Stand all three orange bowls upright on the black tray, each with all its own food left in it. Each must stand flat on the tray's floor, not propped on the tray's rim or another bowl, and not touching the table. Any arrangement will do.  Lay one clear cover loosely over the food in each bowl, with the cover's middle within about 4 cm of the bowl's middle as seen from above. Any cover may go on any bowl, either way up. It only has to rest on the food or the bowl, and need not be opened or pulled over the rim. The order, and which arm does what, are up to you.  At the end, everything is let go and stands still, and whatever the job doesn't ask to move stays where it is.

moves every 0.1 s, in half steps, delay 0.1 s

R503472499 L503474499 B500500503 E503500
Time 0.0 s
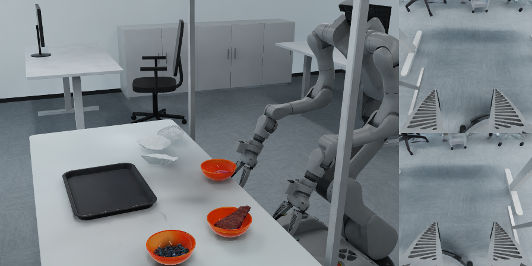C520 R538759763457587476459505591119e654657802 L579761665456588484463499593119e695657697 E500533

R508442497 L505446498
R522406494497500507500 L514412493499500504500
R534386490495500513500 L523392490498500506500
R552380488490496520500 L535382488496500509500
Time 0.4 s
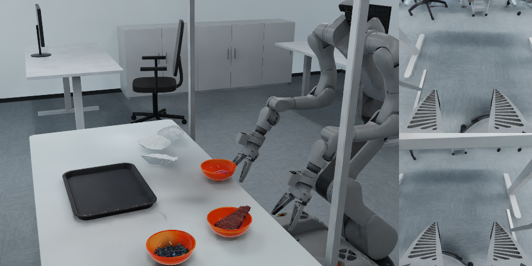C520 R540741762452584473458505591119e662654805 L581745663454587482463499593119e701656699 E500533

R562382486487494527500 L544382487495500513500
R565402487483484532500 L559386482489500517500
R566420490483476532500 L568392482486500520500
R566440492486472531500 L578400477480500522483
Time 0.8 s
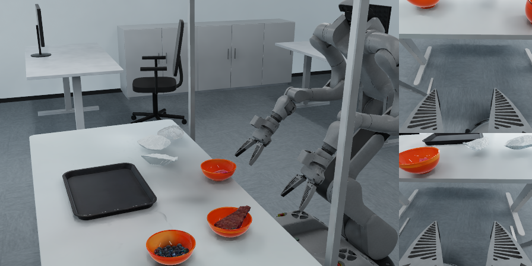C520 R551719758439568459448505585119e682646817 L591721659444579476462502593119e719648703 E500533

R563450488484472528500 L588408475476500523483
R563458486485470526493 L600420471474500518477
R565462487485468526493 L608428466472498510486
R571460483483462526485 L614438462473498502477
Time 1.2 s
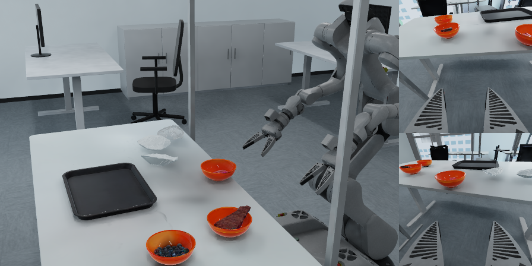C520 R562708754438549439431502572111e691636833 L608703652434565462461513591084e743630711 E500533

R574460482483458526489 L617446460475496497486
R584458479485450526484 L620454457480496490478
R591456476487444527490 L621460456487498484486
R597460474495440524484 L619470455494500478480
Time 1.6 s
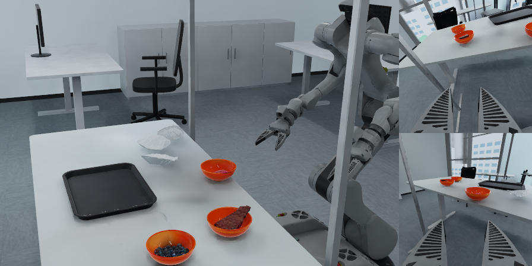C520 R580700749457531415410494544087e687633845 L632692641439562451460529587052e756609717 E500533

R595462471499438523489 L616476458499500476489
R595466471509436521484 L604490462502500479495
R593470472515438521490 L589500465502500484500
R592474470523438522484 L563506471502500490500
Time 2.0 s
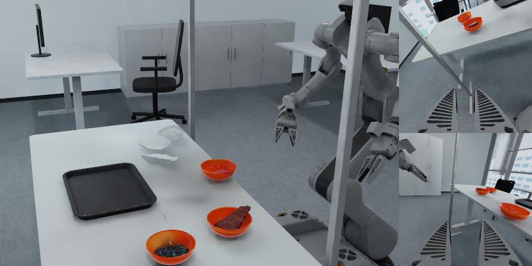C520 R600693743493531405402480501064e676632856 L652688632448569450464535587039e761595718 E500533

R587480470528440522489 L543510478
R582484472529442524483 L521506491
R581488474530444527489 L507502499
R583490471532446528500
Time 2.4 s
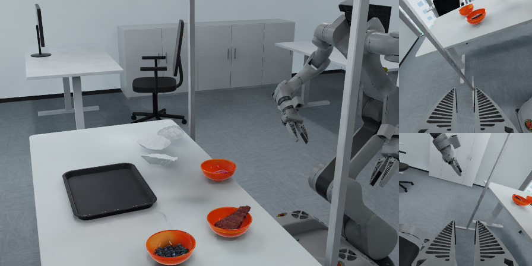C520 R619691738523551417415469457040e661631864 L658690629449571451465536587039e762591719 E500533

R581490470531446530500
R568494471521454528500
R550496472516462526500
R533498477509478516500e429516485
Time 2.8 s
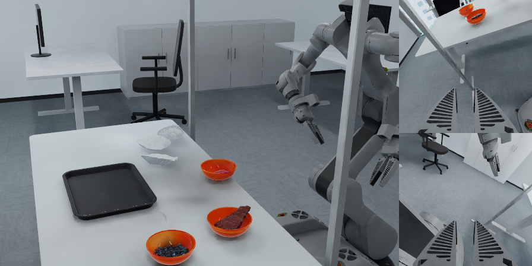C520 R637691734539569439440468426040e645633865 L658690629449571451465535587039e762591719 E500533

R513496477502490512500e447504492
R504504491501496507500
R495498496
R496498499
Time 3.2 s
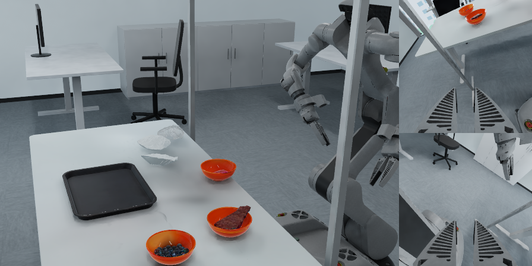C520 R639691731538572441445466423040e638634863 L658690629449571451465535587039e762591719 E500533

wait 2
B505500498
B510499496
B514499495
B518499495
B520498495
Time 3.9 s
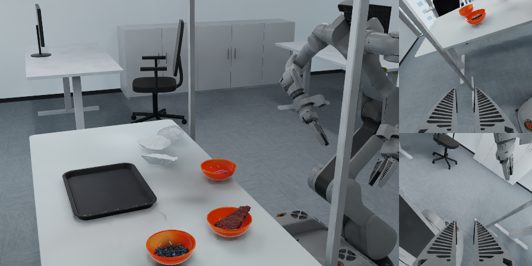C520 R637691730537572441445466424040e636634862 L655690628449571451465535587039e760591718 E500533

B521498494
B522498494
B522497494
B522497494
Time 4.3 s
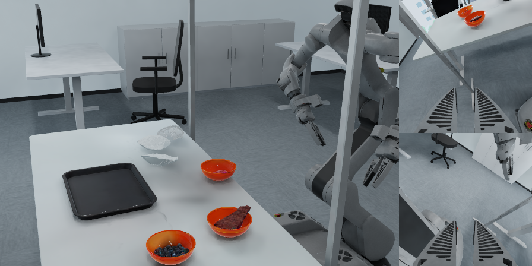C520 R632691729537572441444466424040e633634861 L650690627449571451466535587039e755591715 E500533

B521497494
B521497494
B521496494
B521496494
